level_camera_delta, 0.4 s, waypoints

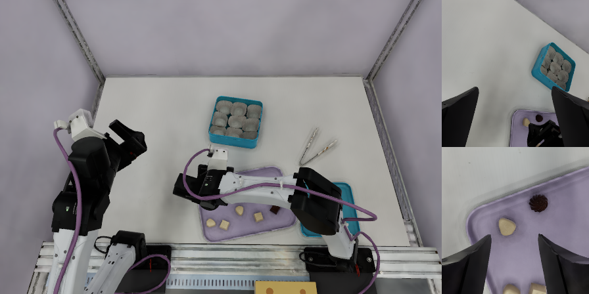R -38 888 374, 10 71 69, 99 -1 -14, 56. L -265 653 396, -8 37 92, 85 -46 26, 86. Camera 965, -3 86 50, 100 3 0

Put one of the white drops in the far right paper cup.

R486515502500500499501 L500500500
